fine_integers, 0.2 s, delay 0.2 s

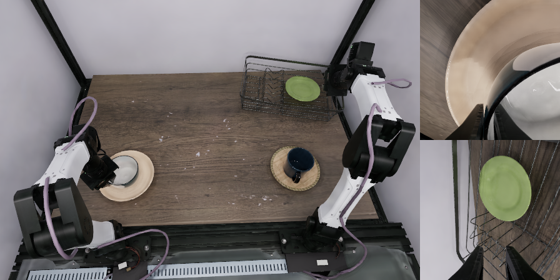R 502 -423 203, 68 -1 -74, -74 3 -68, 17. L 205 349 60, 3 -4 -100, 71 -70 4, 7. Camera -152 34 860, 54 -3 -84, -5 -100 1
50165,-42289,20335,-17601,18142,-6992,1741,20504,34859,5976,28554,12000,149,731

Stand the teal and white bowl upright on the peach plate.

50167,-42288,20332,-17599,18138,-6998,1840,20538,34609,5991,28475,11818,229,3430
